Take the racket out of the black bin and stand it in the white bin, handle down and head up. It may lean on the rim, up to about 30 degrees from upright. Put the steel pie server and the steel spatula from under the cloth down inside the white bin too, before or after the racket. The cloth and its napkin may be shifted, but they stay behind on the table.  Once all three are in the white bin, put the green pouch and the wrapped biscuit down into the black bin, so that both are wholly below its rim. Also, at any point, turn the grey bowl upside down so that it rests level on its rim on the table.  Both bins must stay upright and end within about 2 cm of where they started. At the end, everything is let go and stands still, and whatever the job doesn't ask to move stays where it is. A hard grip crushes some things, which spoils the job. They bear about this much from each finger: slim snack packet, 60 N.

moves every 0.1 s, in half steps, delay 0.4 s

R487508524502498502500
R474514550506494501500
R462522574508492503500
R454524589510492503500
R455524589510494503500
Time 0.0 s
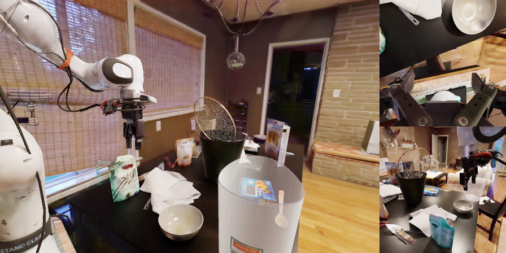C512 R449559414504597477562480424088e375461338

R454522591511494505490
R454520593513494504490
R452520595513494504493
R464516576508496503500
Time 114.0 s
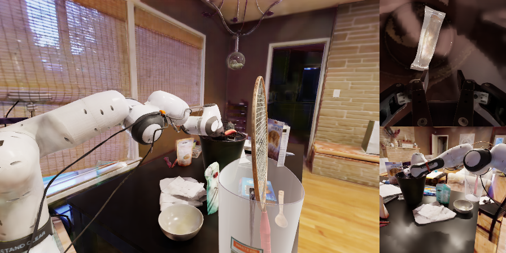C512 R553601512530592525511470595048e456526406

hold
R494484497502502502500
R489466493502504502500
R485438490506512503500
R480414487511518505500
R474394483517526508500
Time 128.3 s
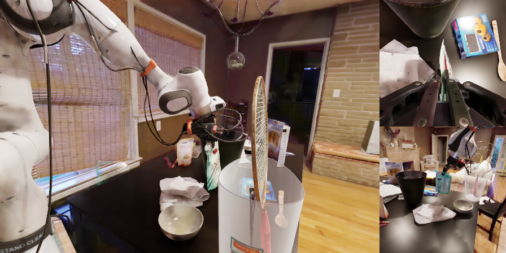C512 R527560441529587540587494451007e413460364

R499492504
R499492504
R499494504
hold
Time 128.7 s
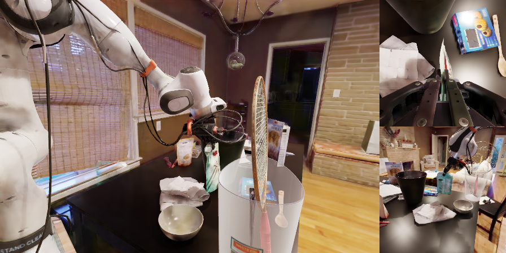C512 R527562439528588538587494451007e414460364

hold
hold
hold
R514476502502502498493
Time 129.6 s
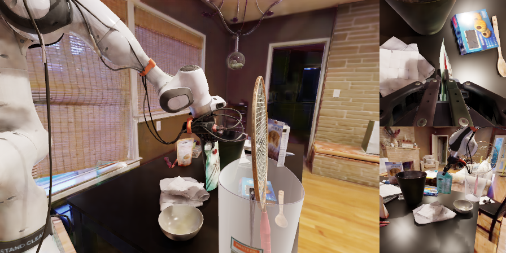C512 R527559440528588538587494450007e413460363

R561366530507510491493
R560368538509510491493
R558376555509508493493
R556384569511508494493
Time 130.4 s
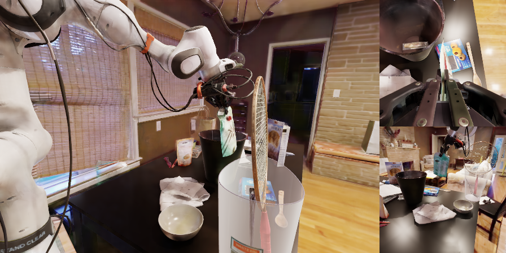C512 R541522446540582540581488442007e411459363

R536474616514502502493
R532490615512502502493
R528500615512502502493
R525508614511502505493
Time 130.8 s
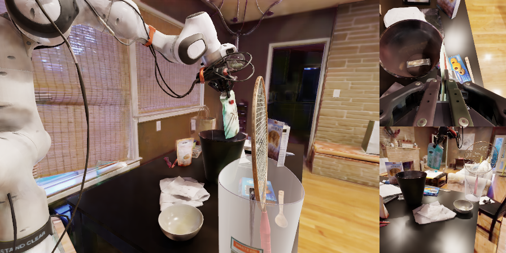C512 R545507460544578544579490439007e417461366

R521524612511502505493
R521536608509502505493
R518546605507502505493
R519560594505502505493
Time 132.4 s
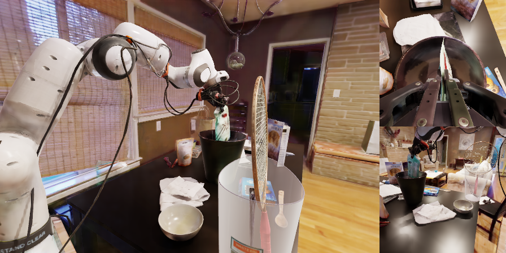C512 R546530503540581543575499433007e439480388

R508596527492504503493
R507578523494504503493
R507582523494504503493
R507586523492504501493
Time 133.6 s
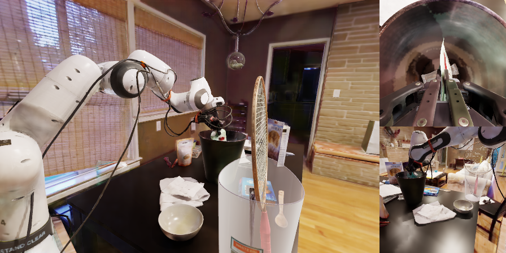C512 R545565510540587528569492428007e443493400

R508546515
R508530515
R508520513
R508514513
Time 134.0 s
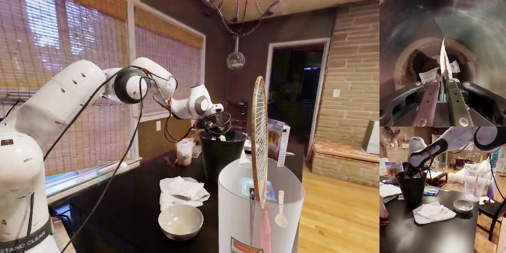C512 R545574510540588525568490427007e444498403

R506514513504500497540
R506516511502500500540
R503512508502500500540
R503508506500500500532
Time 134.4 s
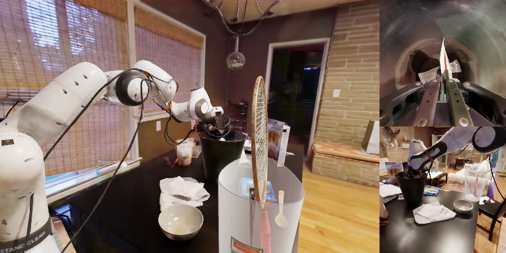C512 R545577511540588525568490427007e445499404

R502504502500500500524
R500502500500500500515
R498500498500500500506
hold
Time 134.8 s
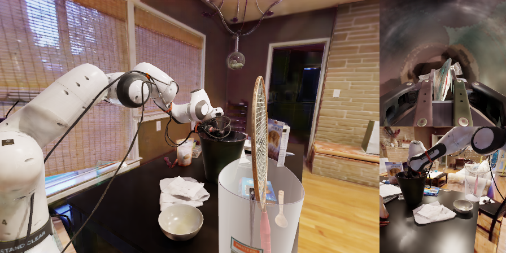C512 R546579512541588526568490427031e445501405

hold
hold
hold
R497500496
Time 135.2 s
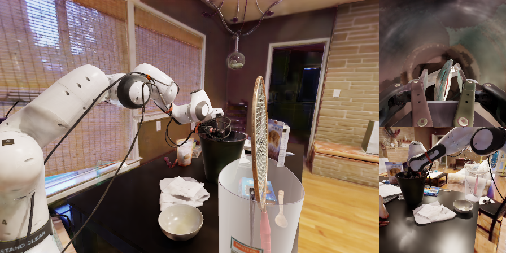C512 R546579512541588526568490427050e445501405

R497500496
R497500496
R489482491
R482464486
R469432476502500500500
R457408465502500498500
R445384453503500496500
R438372442505500495500
R437378438505500495500
R437390436503500496500
R451430448
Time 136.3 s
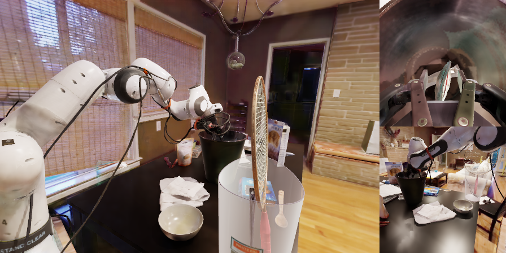C512 R545570512542586528568490427050e443496403

R464466460
R476494475
R486508484
R489508491
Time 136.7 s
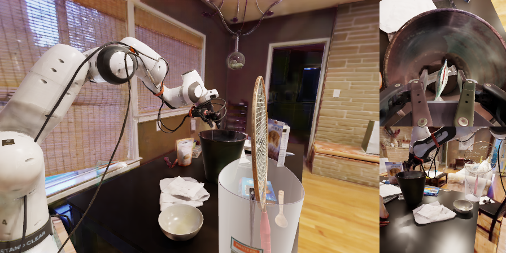C512 R539552507545583531567491426050e436483396

R491502493
R493496495
R495494495
R496494497
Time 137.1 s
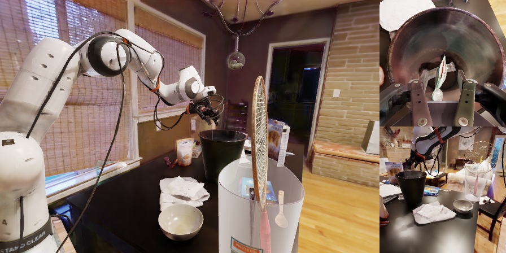C512 R536549504545584531567491426050e433478392

hold
hold
hold
hold
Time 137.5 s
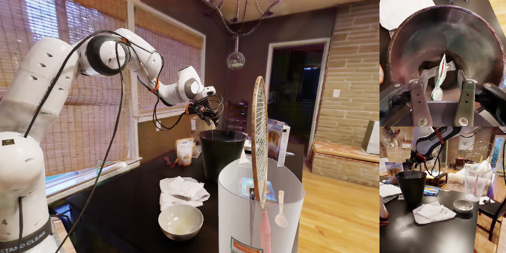C512 R535549503546584531567490427050e432477392

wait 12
R495504475499508504500
R485508450497516508500
R473512421494524513500
R462512400490528517500
R460506400490526515500
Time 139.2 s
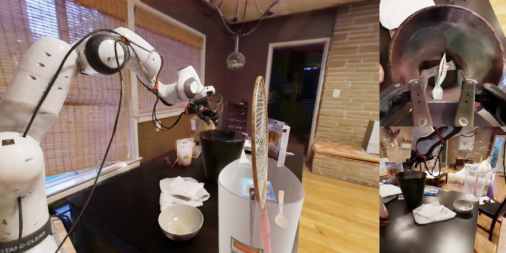C512 R535549502545584531567491427050e432477391

R458506397490528515500
R455512393490530517500
R453516393490530517500
R453524391490532517500
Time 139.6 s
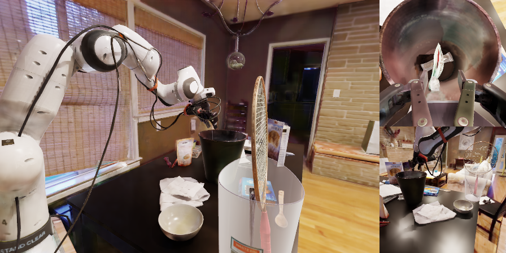C512 R533552495543587525560493420050e430475389

R451530394491534519500
R454530399490532517500
R455536403490532517500
R457540407492534519500
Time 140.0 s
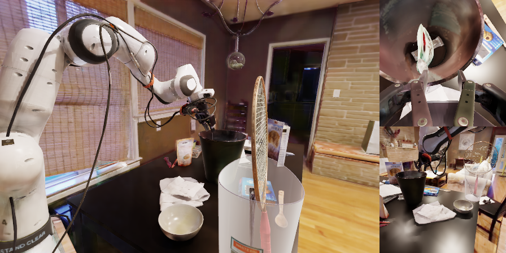C512 R529554483540591515548494413050e426470385

R460540415492532517500
R460546417492534517500
R461552419492536517500
R462548426494534517500
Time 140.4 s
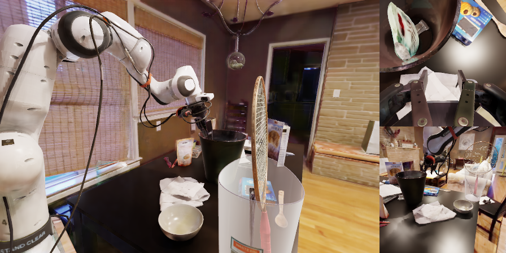C512 R525560470534594505535492406050e424468381

R464552426494534517500
R464556428494534519500
R467554432494534517500
R467560434494534517495
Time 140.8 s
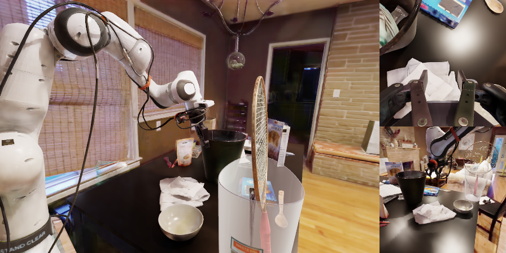C512 R521568459528596495519490402050e423467380

R469566436494536517495
R472564441494534517500
R472568441494536519500
R472570441494538519500
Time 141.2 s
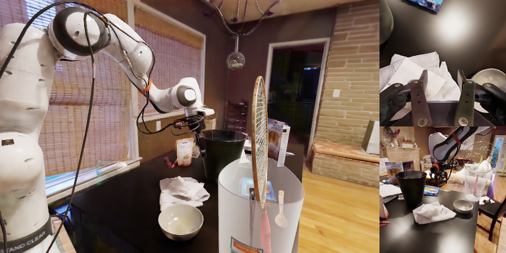C512 R518576449521597487504486401049e424467380

R472564445494536517500
R472566443494536517500
R472568441492538517500
R472564445494536515500
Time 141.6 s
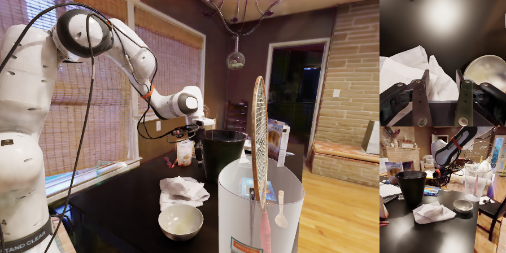C512 R514588438510597480487482403045e427469381

R473562449494534515500
R474554455494532515500
R477546461496528513500
R480536468497524510500
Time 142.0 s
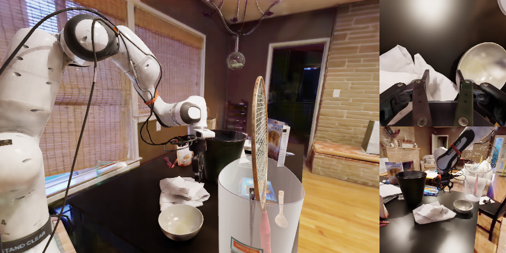C512 R512597431502597476474477406045e430471382

R482528474497520510500
R483522478499518508500
R483518482499516508500
R484514486499514508500
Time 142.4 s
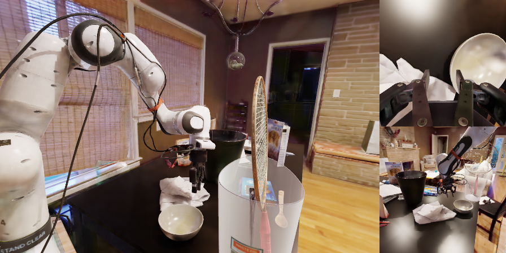C512 R509606424494596472463472411045e433474384

R486512486499514508500
R486512488499514508500
R486512488499512508500
R488508489501510506500
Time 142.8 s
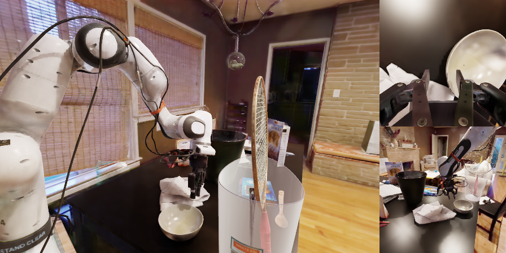C512 R508610421490595471458470414045e435475385

R491504493501508506500
R492500497501508506500
R492498499503506506500
R492498501503506506500
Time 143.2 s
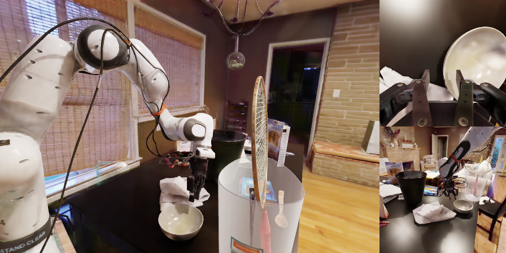C512 R507612419488595470455468416045e436476385

R492496501503506504500
R494496499
R496496499
R498496500
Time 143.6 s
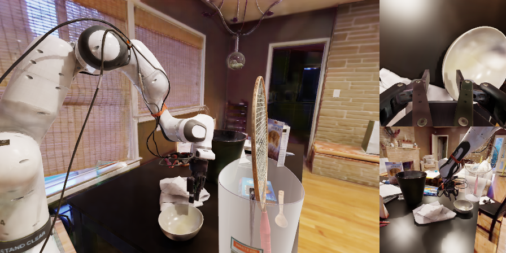C512 R507613418487595471454468417045e436476385

R498496502
R498496502
R500496502
R500496502
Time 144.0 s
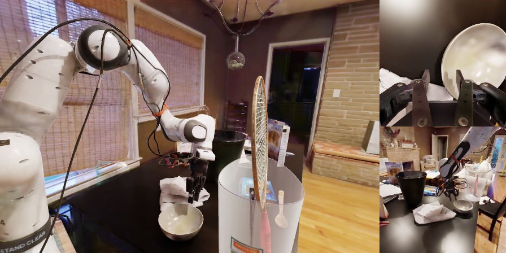C512 R506613418484595472452468418045e436476385

R500496502
hold
hold
hold
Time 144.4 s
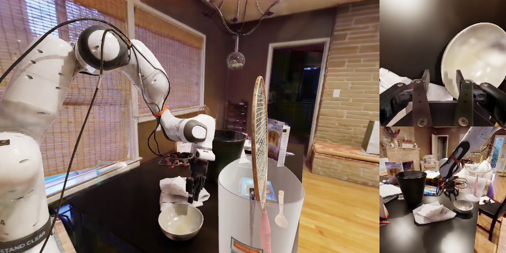C512 R506613418484595472453468418045e436476385

hold
hold
hold
R497514494
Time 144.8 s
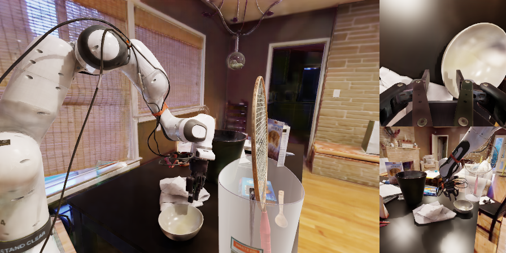C512 R506612418485595472453468418045e436476385

R495528491
R492548485500500500493
R489566481500500500493
R492574483502500500493
R494574485
R499556492
R503538496
R506524499504500497464
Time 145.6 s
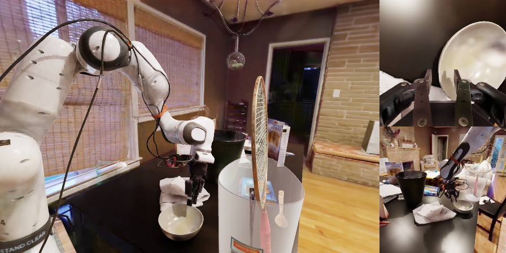C512 R504616416483594471453466418038e437477386

R506516501503500496464
R506514501503500496467
R504514501504500497476
R502514500502500498486
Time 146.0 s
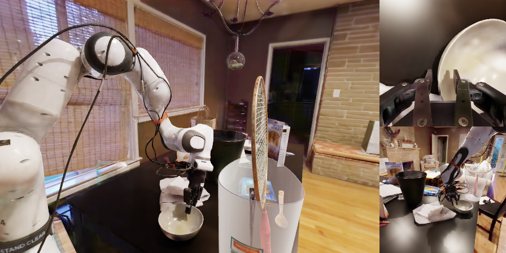C512 R503622414483594470453466419034e439479388

R500512498502500500495
R500510498
R500510498
R500508498
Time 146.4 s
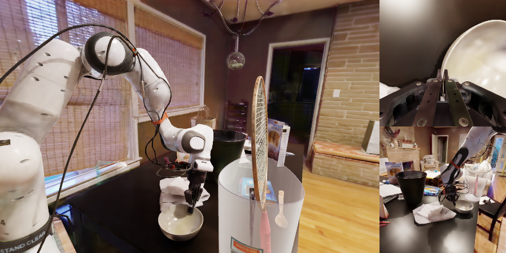C512 R504623415484594471453467418005e439479388

R500508498
R500508498
R500508498
R500508498
R500482498
R500454498
R500426498
R500400498
R494408497
R489424493
R487448492
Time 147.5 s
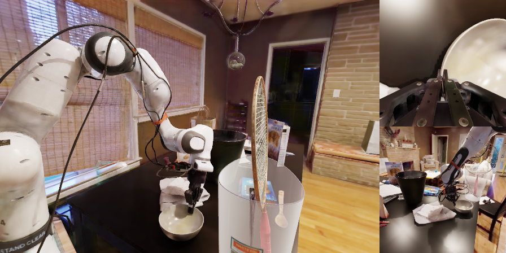C512 R504622415484595472453468418004e438479387

R487466490
R487474490
R488474489
R491474493
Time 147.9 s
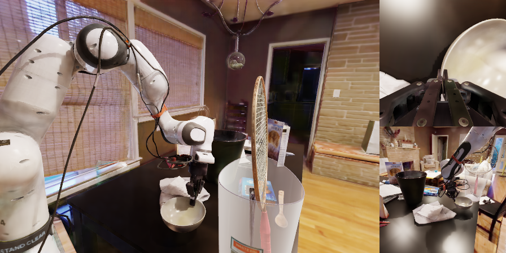C512 R506614416486595473452470418004e436476385

R496478497
R498484498
R500494498
hold
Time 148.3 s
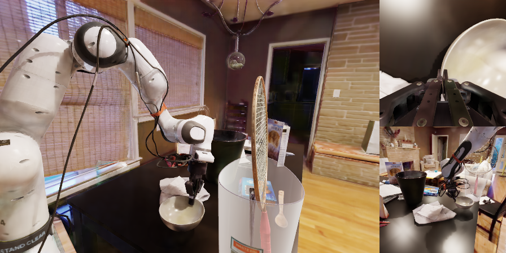C512 R504613415484595473453468418004e435475384

R500506500
R502506500
R504504501
R504504501
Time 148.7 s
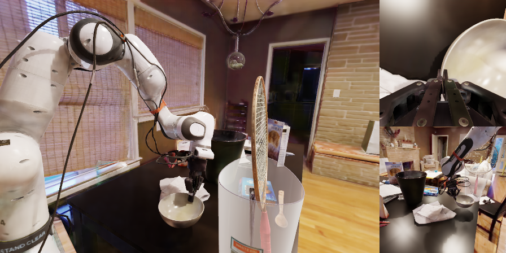C512 R504609415484595472453468418004e434473383

R504504501
R504504503
R504504503
R503504504
R504498501510500499496
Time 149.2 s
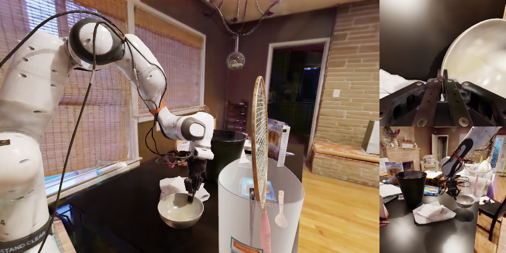C512 R503610414483595472453468418004e434473383

R506492499520500499496
R505484495534500499496
R499474490545502502496
R492462485553502501496
R488454484558500498496
R484450484560500496496
R480450485562500494496
